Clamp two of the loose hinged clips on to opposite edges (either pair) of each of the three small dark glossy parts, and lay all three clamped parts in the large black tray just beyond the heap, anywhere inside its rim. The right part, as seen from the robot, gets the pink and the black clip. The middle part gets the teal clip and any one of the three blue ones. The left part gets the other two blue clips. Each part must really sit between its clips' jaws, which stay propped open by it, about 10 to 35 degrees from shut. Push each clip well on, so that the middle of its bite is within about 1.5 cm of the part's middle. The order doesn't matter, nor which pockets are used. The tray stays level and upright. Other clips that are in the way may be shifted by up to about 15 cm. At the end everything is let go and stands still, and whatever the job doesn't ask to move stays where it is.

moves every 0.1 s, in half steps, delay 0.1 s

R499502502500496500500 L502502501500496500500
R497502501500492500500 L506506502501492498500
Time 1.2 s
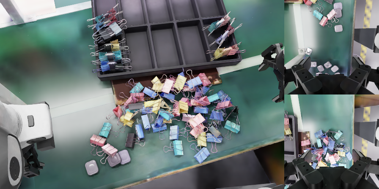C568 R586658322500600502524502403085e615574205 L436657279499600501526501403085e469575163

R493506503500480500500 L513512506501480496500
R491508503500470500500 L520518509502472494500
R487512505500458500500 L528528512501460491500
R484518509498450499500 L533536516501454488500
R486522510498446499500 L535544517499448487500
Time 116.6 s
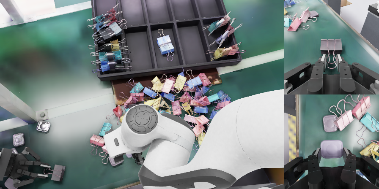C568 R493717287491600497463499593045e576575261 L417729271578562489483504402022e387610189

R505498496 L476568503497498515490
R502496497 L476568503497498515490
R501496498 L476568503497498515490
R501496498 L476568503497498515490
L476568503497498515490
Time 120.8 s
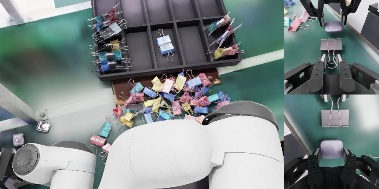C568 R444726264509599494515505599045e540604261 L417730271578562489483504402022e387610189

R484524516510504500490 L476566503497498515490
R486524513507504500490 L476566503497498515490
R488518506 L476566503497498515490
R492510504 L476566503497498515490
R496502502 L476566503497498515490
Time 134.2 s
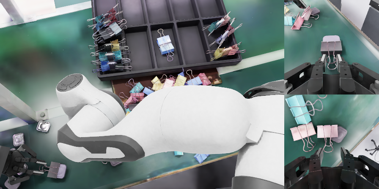C568 R466718284512593465582471451038e551594266 L413726274571570492482508402022e390605187

R496530492499498509500 L500482483500498522490
R496526492499498509500 L505484482497498518490
R497524493497498508500 L505484482496496517490
R497524493498500506500 L505486482496496517490
R497522493498500506500 L505486482495496514490
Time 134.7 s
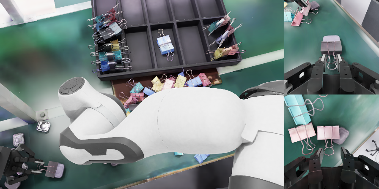C568 R466721284511593465583472452038e550594267 L412725274565576494481509402022e393601187

R497522493498500506500 L508488481495498511490
R497520493498500506500 L508488481496498509490
R496518495498500506500 L509490484495496507490
R495514497498500506500 L509490484495496507490
R495510497498500506500 L509492484497496505490
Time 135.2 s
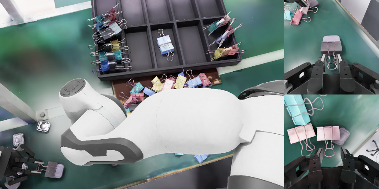C568 R466722283510593465583473452038e550595267 L412724273562578494481507402022e395599186

R498508499 L505494489
R499506502 L502496494
R502504501
L501498506
L503498507
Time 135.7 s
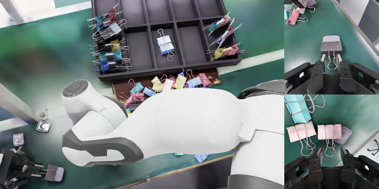C568 R465723282508593464584474452038e550595267 L413724271560580493481505402022e397596186

L503498507
L503498507
L501498506
L501500506
L499500504
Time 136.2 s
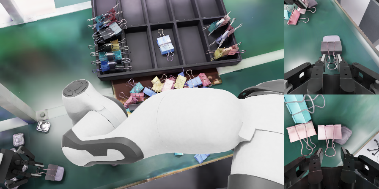C568 R465723283508593464584474452038e550595267 L413723271560579494482506402022e397596186

hold
hold
hold
hold
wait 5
R499500502500500500462
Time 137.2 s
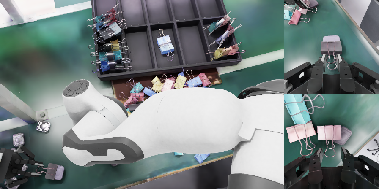C568 R466723283508593464584474452038e550595267 L413723272561579494483506402022e397596186

R499498502500500500462
R499498502500500500465
R497496501500500500475
R497494501500498500477
R497494501500498500477
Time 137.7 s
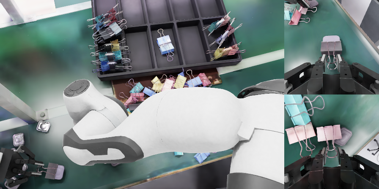C568 R466724283508593464584474452023e550595267 L413723272561579494482507402022e397596186

R497494501500498500477
R497494501
R497494501
R497494501
R498494499
R498496499
hold
R502488497
R502480497
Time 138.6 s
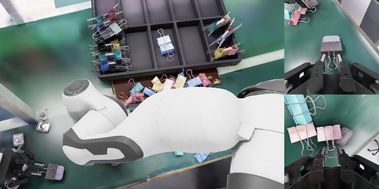C568 R465723283508593464584474452023e550595267 L413724272561579494482506402022e397596186

R502458497
R502438497
R504422498
R506412499
R507426500
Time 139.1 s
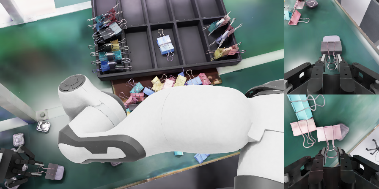C568 R465714283508593463585474454023e552592266 L413724272561579494482506402022e397596186

R509444501
R509468501502506497490
R512488501502506497490
R512498501501506496490
R512502501501506496490
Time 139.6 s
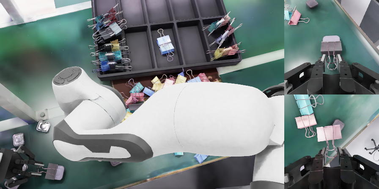C568 R464707283508593464586475455023e555589265 L413724272561579494482506402022e397596186

R510502500501506496490
R510502500501506496490
R508502498502506497490
R508500498
R504500498
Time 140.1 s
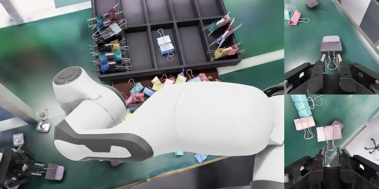C568 R465707283509593464584474452023e555588265 L413724272561579494482506402022e397596186

R502498497
R501496498
R498496499
hold
hold
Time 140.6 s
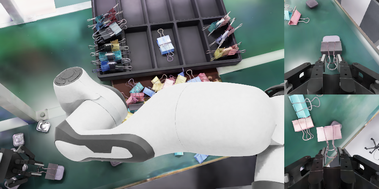C568 R466707283509593464584473452023e556588264 L413724272561579494482506402022e397596186

hold
hold
hold
hold
hold
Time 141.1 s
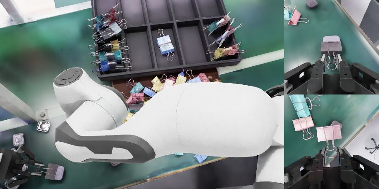C568 R466707283508593464584474452023e556588264 L413724272561579494482506402022e397596186

hold
R500500500501496503490
R498498499501492506490
R498494496502484511490
R499488494503474517490
R502484494507464522490
R502478494509456526490
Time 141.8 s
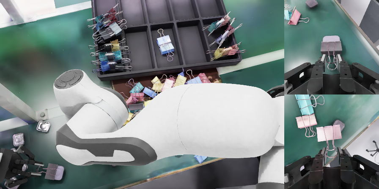C568 R464707282505594467589481458023e557586264 L413723272561579494482506402022e397596186

R505476493511452530490
R506476492511450530490
R507476493514448529490
R509478494515448527490
R507478493516448526490
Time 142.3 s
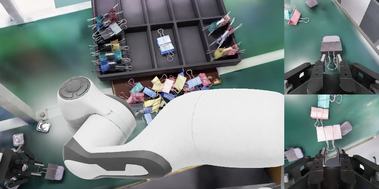C568 R463703281496597476599500485023e562582261 L413723272561579494482506402022e397596186

R507480493517448524490
R506482492517448524490
R504486491518448523490
R505490489518448523490
R504494488520448521490
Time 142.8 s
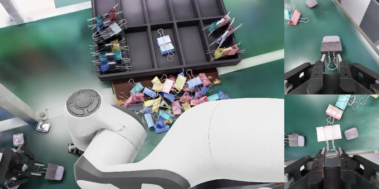C568 R462700278487598485598515516023e566578258 L413723272561579494482506402022e397596186

R502496487521448519490
R502498487522448518490
R499498487524450519490
R499498487525450517490
R501498488526450515490
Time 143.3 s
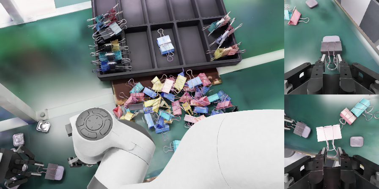C568 R460700275478597493586522547023e569576255 L413723272561579494482506402022e397596186

R501496488527450514490
R499496487527450514490
R497496486528450512490
R497498486528450512490
R495498487529450511490
